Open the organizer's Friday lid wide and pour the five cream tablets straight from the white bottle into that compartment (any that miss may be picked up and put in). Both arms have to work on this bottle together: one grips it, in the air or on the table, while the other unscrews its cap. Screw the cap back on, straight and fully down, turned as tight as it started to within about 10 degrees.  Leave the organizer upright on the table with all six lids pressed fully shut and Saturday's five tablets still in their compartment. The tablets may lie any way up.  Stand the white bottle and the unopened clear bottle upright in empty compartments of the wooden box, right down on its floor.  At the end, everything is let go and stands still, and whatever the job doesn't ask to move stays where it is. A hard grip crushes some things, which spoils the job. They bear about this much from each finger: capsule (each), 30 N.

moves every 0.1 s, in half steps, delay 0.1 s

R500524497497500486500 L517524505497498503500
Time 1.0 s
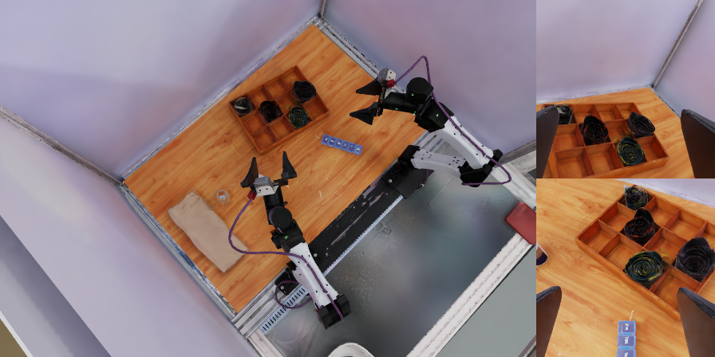C576 R575779388406521526529510595090 L505763339479474594593464511089

R500548494493500473500 L533548512493496504500
R501552496493500470500 L536556512492494506500
R501552496494500466500 L544554512493494510492
R504542496498500467500 L541546509495494514492
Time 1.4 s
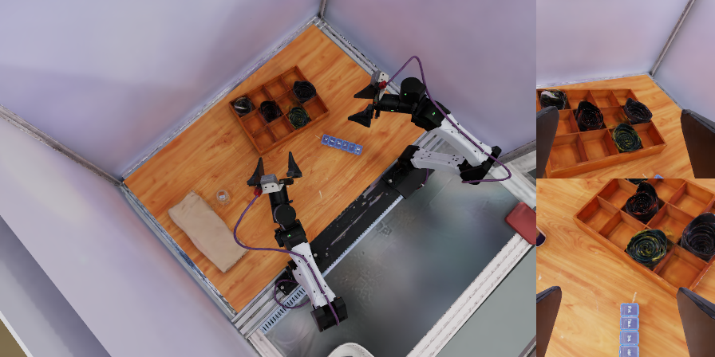C576 R574790388410536523530513594090 L511773342481480596593464511088

R506534494500500469500 L544546509496496516494
R507534493501498467494 L547546512496498516495
R507536496500500466494 L547544512497498517500
R506536497501498467500 L547538512497498517500
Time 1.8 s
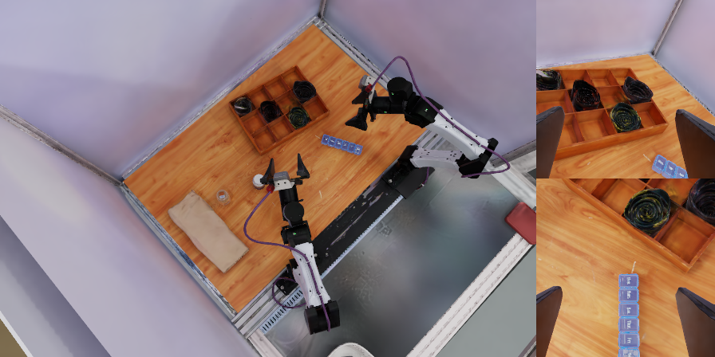C576 R574798387418553520531512594085 L521783344484486598594469511078

R506538497500498466500 L550540515499498516495
R507538496500498466500 L548542516499498516495
R504532496500498469500 L548546519497500514500
R504534496500498469500 L548548519497500514495
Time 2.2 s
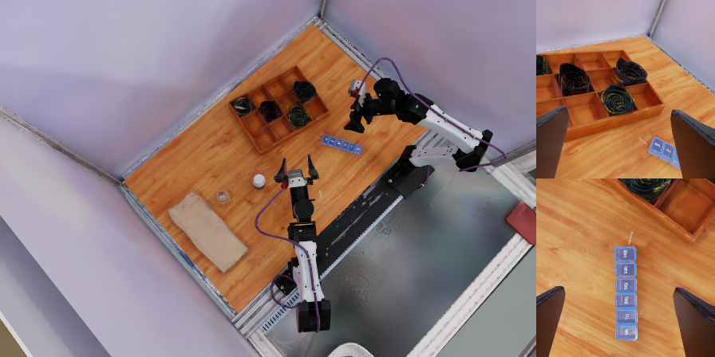C576 R574808385429568517532510594085 L531793346489490599596475508074

R506536497500498469500 L548542519499500513500
R506536497500498469500 L551542519499500513500
R506536497500498469494 L551542519499502513500
R504536496500498466494 L551544519499502513500
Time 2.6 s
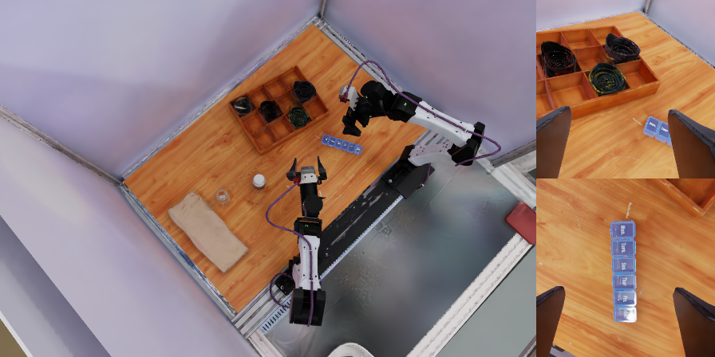C576 R575817384441580513533509594083 L541803349494496600598480505070

R504534496500498466500 L553544518500502511500
R506536497500498466500 L555544518500502511492
R508536497498498467500 L557544519499504510492
R508536497497498466500 L554542519499504510494
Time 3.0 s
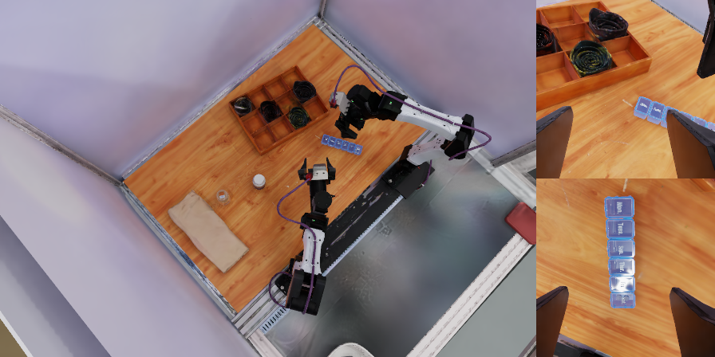C576 R576825383457590510533506594079 L551814352498502600599485502063

R506518500498498476500 L534522514501500507500
R504518499498498476500 L536524512501502507495
R506520497500498475500 L541526515501502507495
R504528493498498470500 L554540519497504509500
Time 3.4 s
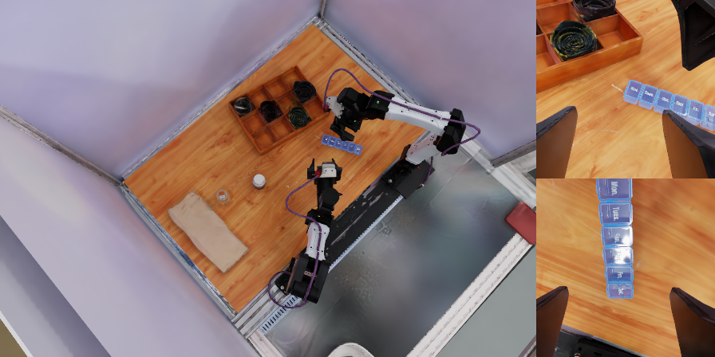C576 R577831383470595507533504594079 L558822354501506600599489500058

R503522494500498475500 L544532515499504507500
R506524494498498476494 L543522516501504507500
R504520496497500475494 L546512522503504506500
R501526496497500472495 L558522526501506507500
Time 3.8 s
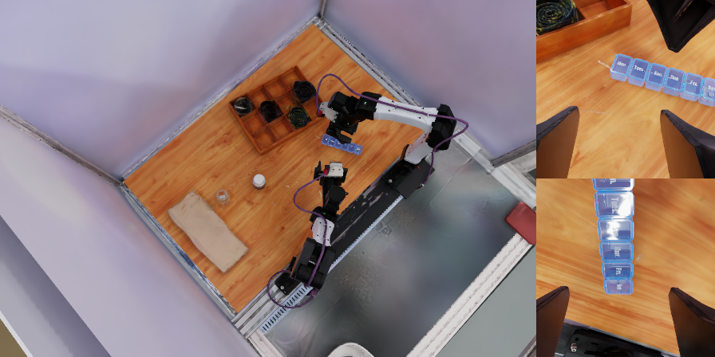C576 R577838382482598504532502595074 L564833355504514599600494497058

R501520496498500476500 L551512525503504506500
R500524494498500476500 L548512525503504506492
R494524494497502477500 L550512526504504504492
R489528494497502477500 L557520530501504504494
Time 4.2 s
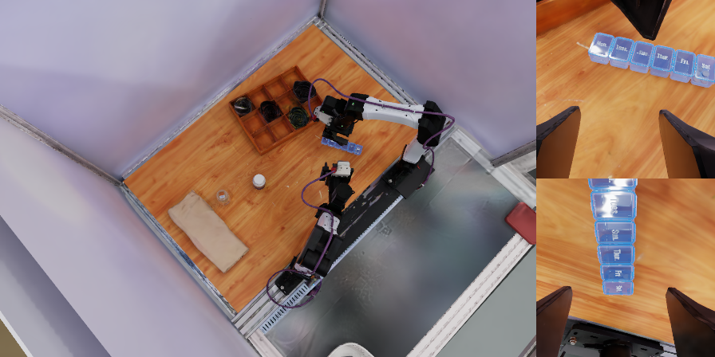C576 R576844381494600500531501595073 L572842356507520598600498494051

R491526494497502480500 L550516526501504504500
R499508496500502486500 L544510524501504504495
R501490499501502493500 L538500524504504501495
R500482500 L540500522504504501500
